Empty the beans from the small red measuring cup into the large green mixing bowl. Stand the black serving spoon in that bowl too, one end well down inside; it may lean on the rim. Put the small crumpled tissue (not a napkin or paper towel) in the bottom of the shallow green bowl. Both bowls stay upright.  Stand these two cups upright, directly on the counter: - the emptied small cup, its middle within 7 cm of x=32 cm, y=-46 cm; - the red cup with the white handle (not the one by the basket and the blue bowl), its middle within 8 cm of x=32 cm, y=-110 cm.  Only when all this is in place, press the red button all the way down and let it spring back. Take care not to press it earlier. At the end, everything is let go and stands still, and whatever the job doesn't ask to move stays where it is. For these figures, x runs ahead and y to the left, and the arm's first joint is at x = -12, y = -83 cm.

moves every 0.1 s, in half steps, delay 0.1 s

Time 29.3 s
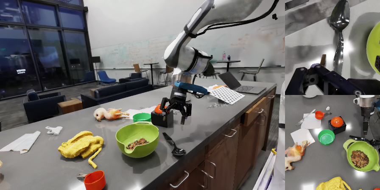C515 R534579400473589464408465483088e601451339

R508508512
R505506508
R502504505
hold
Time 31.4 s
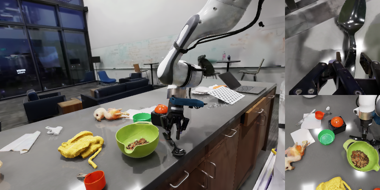C515 R533595396484593468405477481041e591452344

R492520493506500500500
R493514495506500500500
R495510496506500500500
R495508496506498500500
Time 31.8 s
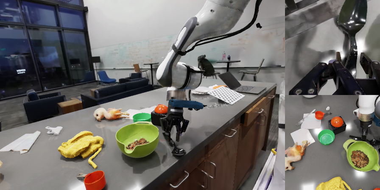C515 R533597396484593468404477481041e589452344

R495508496506498500500
R496506494
R498504495
hold
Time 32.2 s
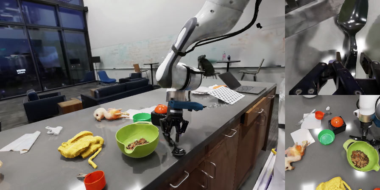C515 R533597395485594470405478480041e589452344

hold
hold
hold
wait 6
R500498500499502502460
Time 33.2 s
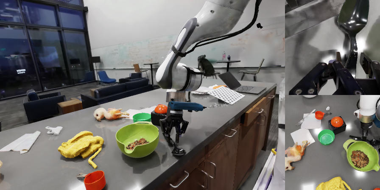C515 R532598395485594470405478480041e589452344

R500498500500502500460
R503500499500500500461
R503500499500500500471
R503500499500500500480
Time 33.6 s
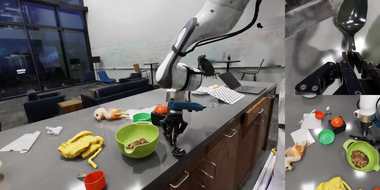C515 R532598395484594470405478480019e589452344

R503500499500500500481
R503500499500500500481
R500456500504498501481
R496412500506496502490
R484374503514486508490
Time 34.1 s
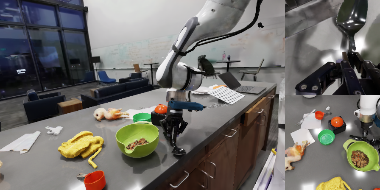C515 R532596395484594471405477479019e591452343

R475350499522480510490
R460352498527474514490
R453364495531472514490
R444398496530472511490
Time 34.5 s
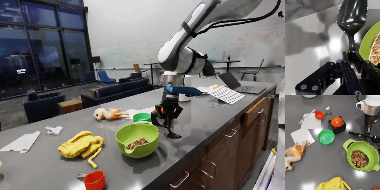C515 R525576397479596480409473467019e604450334

R437426498529472509490
R442454502524476505490
R428478509524478505490
R417490516526476505490
